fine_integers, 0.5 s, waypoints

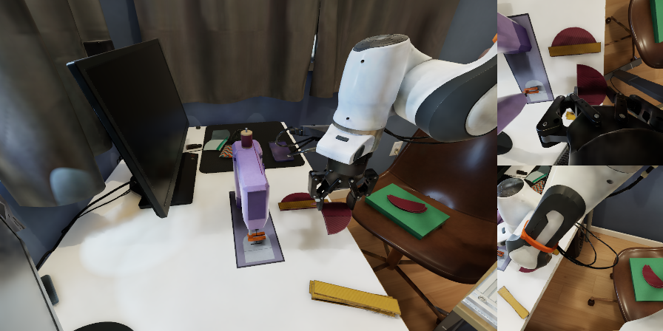R 334 336 89, 0 0 -100, -47 -88 0, 70. Camera 98 691 460, 74 -39 -55, -48 -88 -2
33372,33649,8924,-30483,7568,-43,6953

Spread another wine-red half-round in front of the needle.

33886,36553,3624,-30816,5930,88,5909
